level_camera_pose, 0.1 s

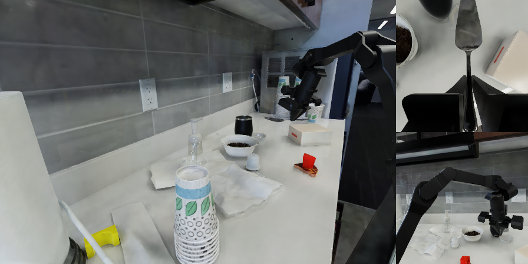R 379 207 799, -18 94 29, 87 2 48, 6. Camera 342, -1 29 96, 100 5 0
R595552450482594529587502548006

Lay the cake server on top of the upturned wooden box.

R620557455489594532596502528000
